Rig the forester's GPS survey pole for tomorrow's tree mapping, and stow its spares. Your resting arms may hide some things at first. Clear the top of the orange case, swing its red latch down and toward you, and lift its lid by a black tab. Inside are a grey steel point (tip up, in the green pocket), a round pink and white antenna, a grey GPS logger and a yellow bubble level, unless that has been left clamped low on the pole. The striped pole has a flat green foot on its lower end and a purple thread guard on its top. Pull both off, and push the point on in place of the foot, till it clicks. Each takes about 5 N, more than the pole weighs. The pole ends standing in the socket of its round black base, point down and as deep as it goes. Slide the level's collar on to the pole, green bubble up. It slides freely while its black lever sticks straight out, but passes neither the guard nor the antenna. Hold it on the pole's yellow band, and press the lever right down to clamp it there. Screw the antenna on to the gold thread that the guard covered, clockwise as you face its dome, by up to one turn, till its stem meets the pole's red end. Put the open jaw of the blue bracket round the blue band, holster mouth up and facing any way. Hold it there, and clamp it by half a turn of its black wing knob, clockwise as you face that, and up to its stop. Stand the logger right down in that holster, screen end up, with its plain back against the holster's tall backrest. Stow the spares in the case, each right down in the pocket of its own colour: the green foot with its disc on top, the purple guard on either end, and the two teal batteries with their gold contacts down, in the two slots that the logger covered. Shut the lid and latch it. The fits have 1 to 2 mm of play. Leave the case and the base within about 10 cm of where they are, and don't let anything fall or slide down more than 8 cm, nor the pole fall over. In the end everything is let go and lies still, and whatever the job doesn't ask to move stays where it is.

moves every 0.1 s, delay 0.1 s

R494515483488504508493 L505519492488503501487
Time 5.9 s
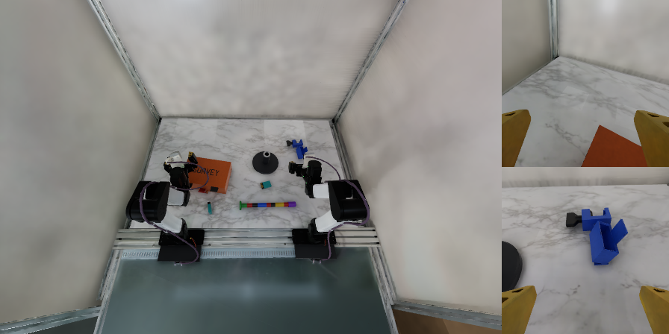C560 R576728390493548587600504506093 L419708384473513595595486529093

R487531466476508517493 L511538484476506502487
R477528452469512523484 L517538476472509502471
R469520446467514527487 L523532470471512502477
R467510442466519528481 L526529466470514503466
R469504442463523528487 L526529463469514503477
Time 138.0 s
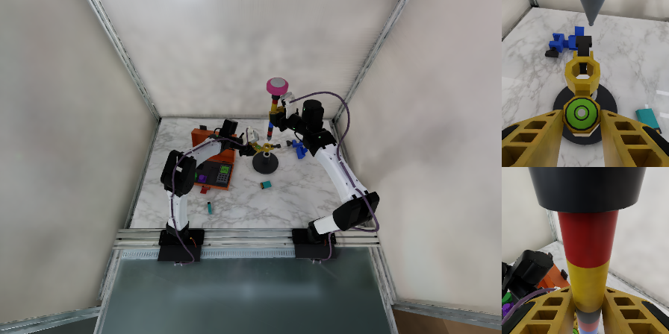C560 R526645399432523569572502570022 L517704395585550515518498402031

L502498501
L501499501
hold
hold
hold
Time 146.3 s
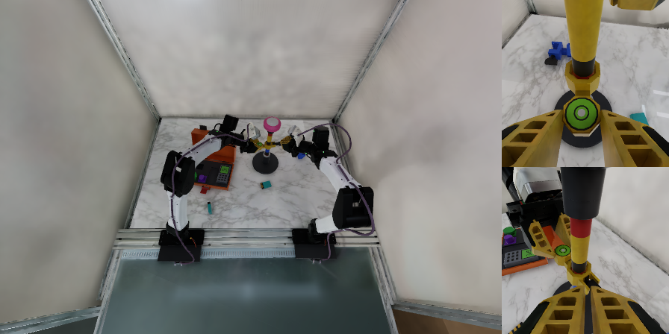C560 R542685393420537548549494587003 L518697394586550513516497401032

R514478498489484501500 L498457496504500498490
R511479497490487502500 L498456497504500498490
R505486492490489502500 L498462496504500498490
R503490491491491503500 L499465497504500498490
R499496487491493504500 L498472496504500498490
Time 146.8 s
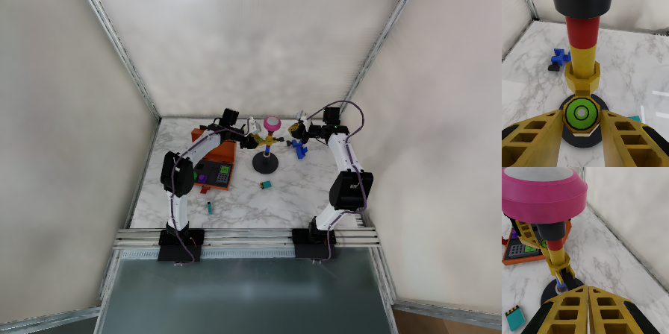C560 R549675401417542538539493592000 L519689395586550513516497401032

R498499485491495504500 L498476496504500498490
R497500484491496504500 L498479496504500498490
R496499486493496504500 L498478496504500498490
R496498487494496505500 L498478496504500498490
R497498488494496505500 L498478497504500498490
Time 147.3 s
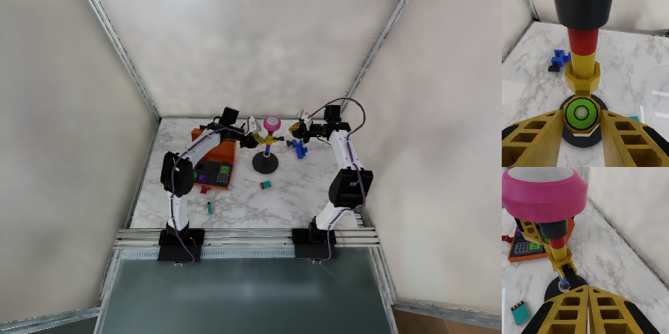C560 R549675400417543535537495593000 L519688395586550512516497401032

R497498490494497504500 L499479497504500498490
R498500492494498503500 L500483499504500498490
R499501493495499502500 L500491499
R499502495496500501500
R500502498 L501504501
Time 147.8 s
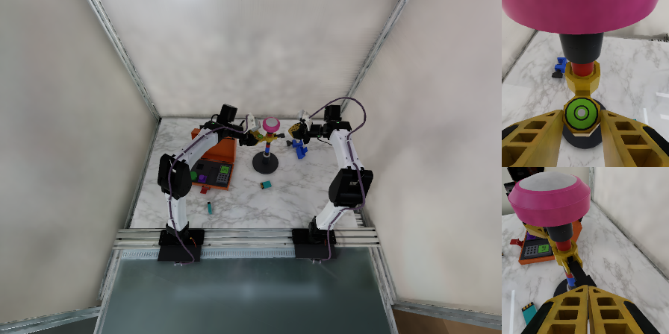C560 R548674398414541531534500594000 L518682394587548514516500401032

L501504501
L501504501
L501504501
L501504501
L501504501
L501504501
L501504501
L501504501
R493503505502500500500 L500504501
R485506510 L501503501
R484512510 L501504501
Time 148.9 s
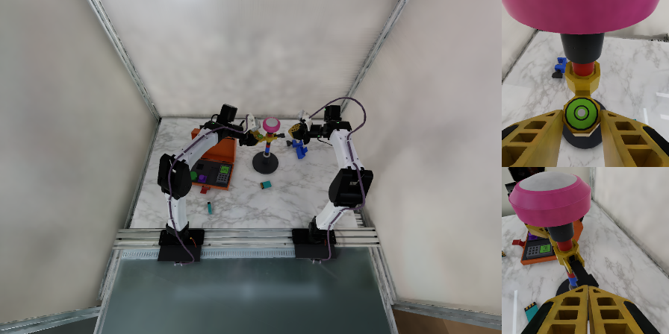C560 R548674398414541531534501594000 L518682394587548514516500401032

R485519508 L500503501
R493525507 L500503501
R498525508502502498500 L501503501
R499524509503502498500 L500503501
R498524509503502498500 L500503501
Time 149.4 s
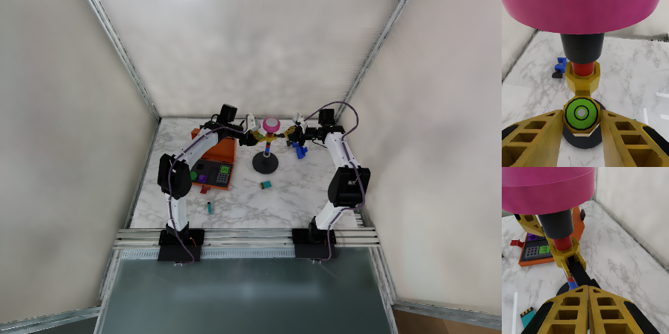C560 R544680399413540529533502594000 L518682394587548514516500401032

R496524508502502498500 L500503501
R493524506502502498500 L501503500
R490524505501502497500 L501502500
R487523504500503497500
R484520503500502497500
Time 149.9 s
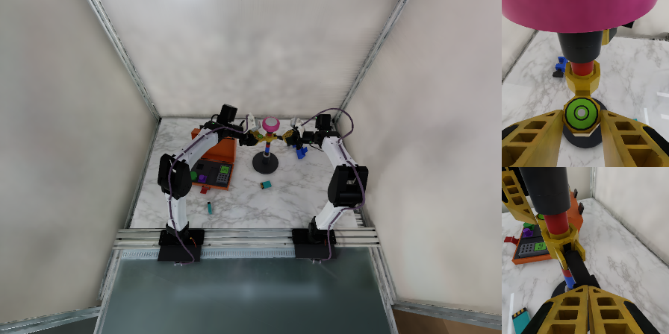C560 R543687399413539530534501594000 L518682394586548515517501401032

R481520500499502497500
R479518498499501497500
R478515495
R483511496
R488507497
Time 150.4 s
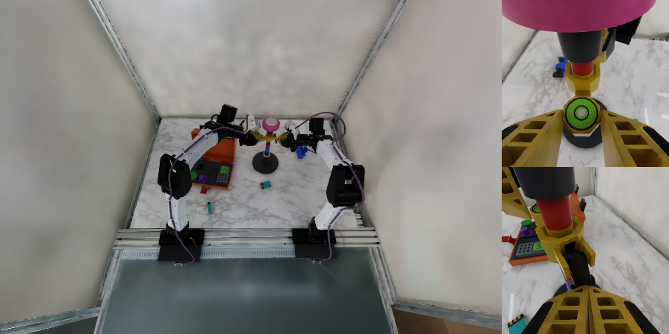C560 R538692399413540530534502594000 L518682394586548515517501401032

R491503497
R492501497
R501502496501498498500
R510502495501497498500
R517501498501498499500
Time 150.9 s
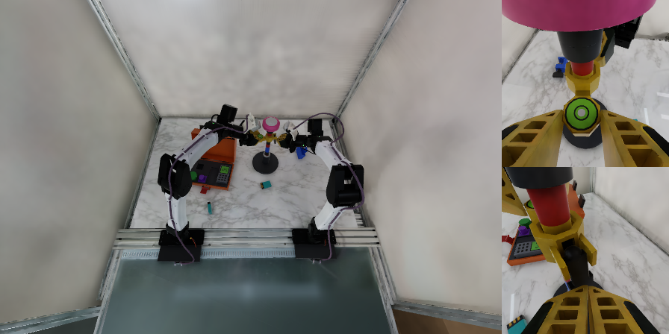C560 R537693399414541531535503594000 L518682394587548515516501401032

R522499502501499499500
R518495505
R510495504503499500500
R502496501502498501500
R501497500502498501500
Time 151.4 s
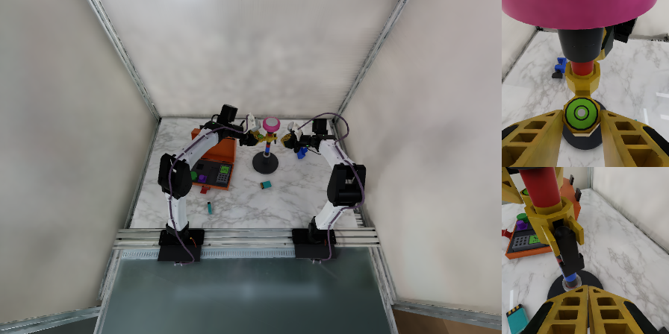C560 R543694399415543531536503593000 L518682394587548514516500401032

R501497500502498501500
R501497500
R501498500
R501498501
R502498502
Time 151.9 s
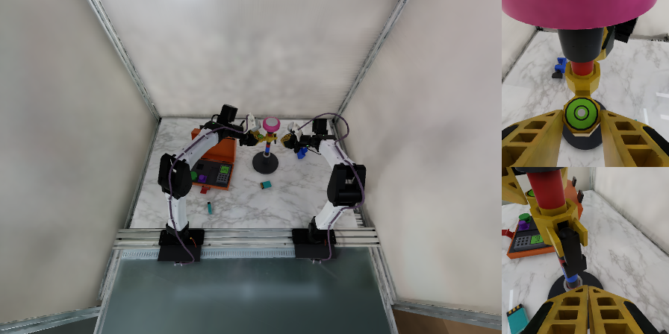C560 R542694399414542530534502594000 L518682394587548514516500401032

R501499502
hold
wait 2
R491500500
R483500501500502500500
R479501500
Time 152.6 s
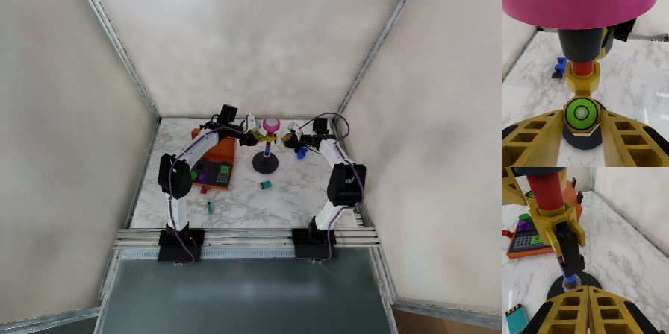C560 R542693399414541530534501594000 L518682394587548514516500401032

R478502499
R483504498500503499500
R486502498501503498500
R488500496
R489499496
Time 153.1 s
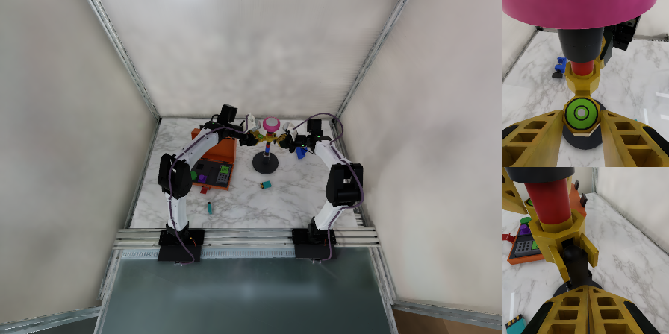C560 R537694399414541530534502594000 L518682394587548514516500401032

R490499495
R490498494
R500499493501499500500
R510500491500498500500
R518499495500499500500
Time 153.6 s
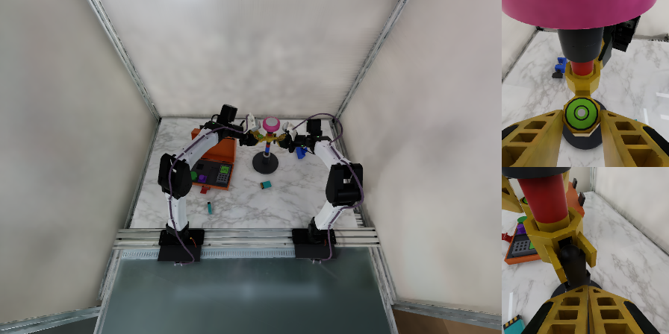C560 R537694400414541531534502594000 L518682394587548514516500401032

R525497499500500500500
R521495502
R513494502
R504496499
R502499499
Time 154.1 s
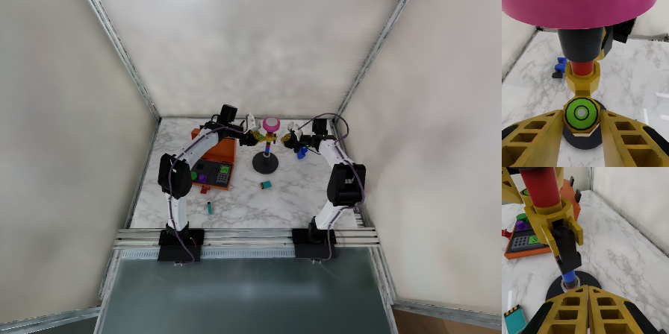C560 R542694400415542531535501594000 L518682394587548514516500401032

R502498499
R502498500
R502498501
R502499501
R502501501
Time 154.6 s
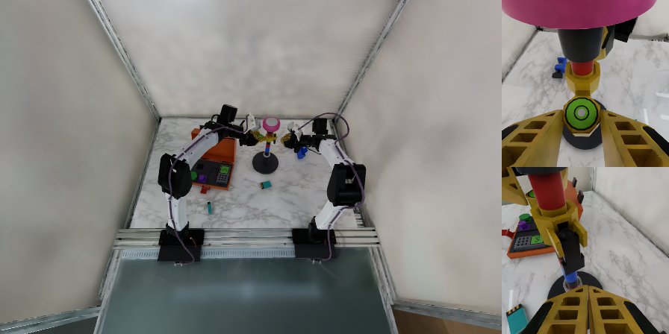C560 R542693399414541530534501594000 L518682394587548514516500401032

R501502501
R501502501
hold
hold
hold
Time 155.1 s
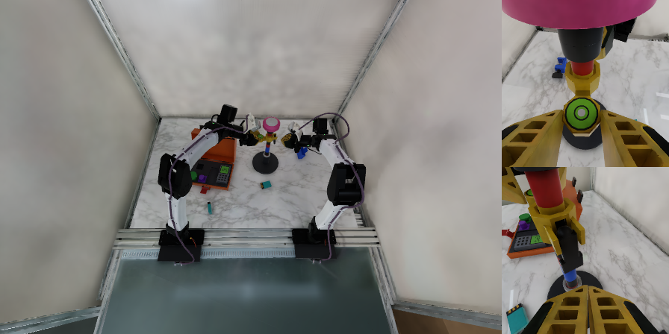C560 R543694399414541530534502594000 L518682394587548514516500401032

hold
R512506508496511502514
R524513516492522503510
R544531514485534505524
R558542510481542504516
R567543507481546504529
R570539508483547503520
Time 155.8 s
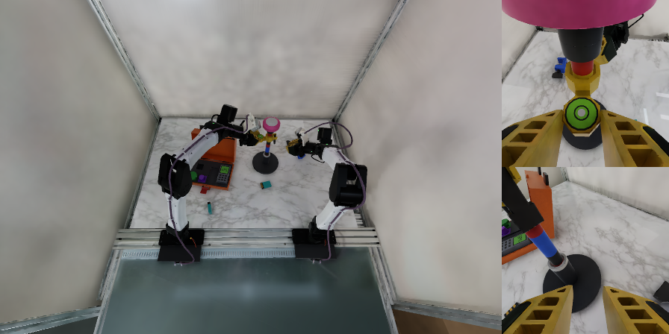C560 R555708400423546544558523578032 L518682394587548514516500401032

R567536508485545502511
R564535507485543502500
R554532507486539501500
R547534506486536501500
R531530507488528501500
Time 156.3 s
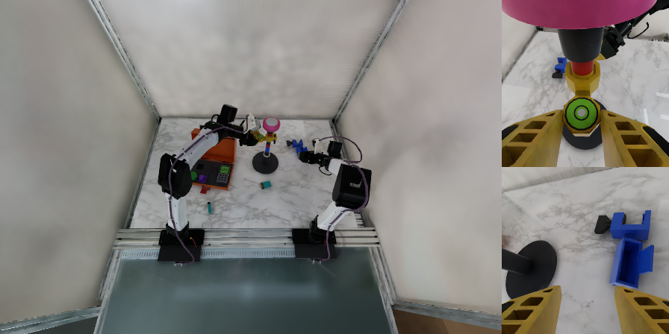C560 R578724400447557563585541534047 L518682394587548514516500401032

R520527507489521500500
R512517505494515499500
R509508505498510498500
R508502505500508497500
R506501505501506497500
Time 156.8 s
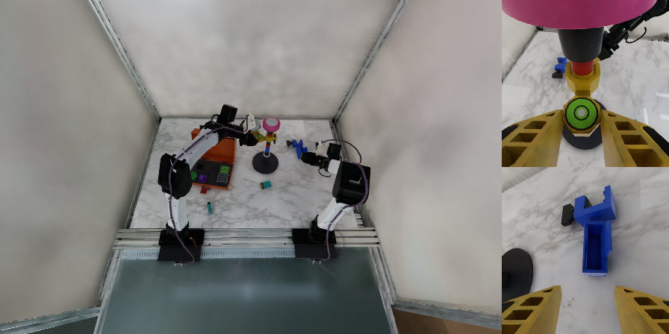C560 R583731401457564564588546514047 L518682394587548514516500401032

R506501505501506497500
R506501505502505497500
R504501504502504497500
R502502502501502498500
R500503499
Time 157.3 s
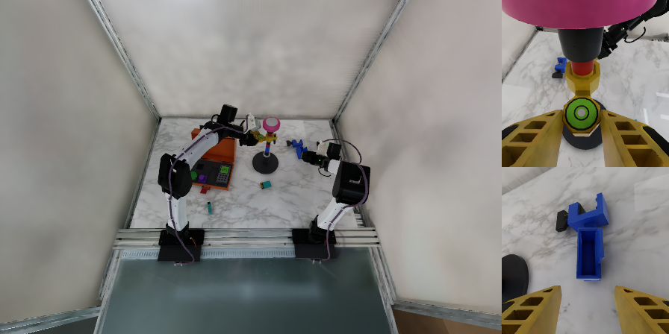C560 R585731403461564566589544511047 L518682394587548514516500401032

R500503498
R500502497
R499501498
hold
hold
